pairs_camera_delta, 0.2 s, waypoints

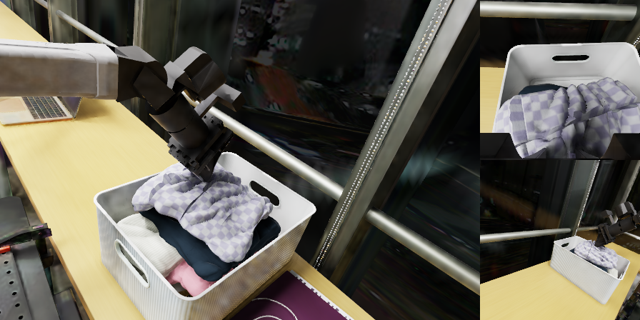R -79 29 604, 33 44 83, 70 48 -53, 31. Camera 551, 21 -85 -48

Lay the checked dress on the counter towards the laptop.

position x=-3 y=-25 z=-16 rotation rx=+1.8 ry=+2.1 rz=-1.1 grip=-31
